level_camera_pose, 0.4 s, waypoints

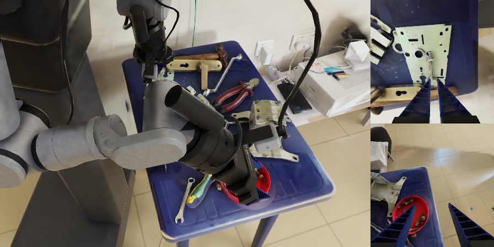R 164 560 308, 74 67 6, 10 -2 -100, 70. L -98 668 774, 1 98 17, -100 0 7, 16. Camera 705, 0 77 64, 100 0 0
R541640327574567506510498400070 L476667443501598517400500507016

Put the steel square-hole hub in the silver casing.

R534648332553585506513499401023 L490661439498599512402500481017
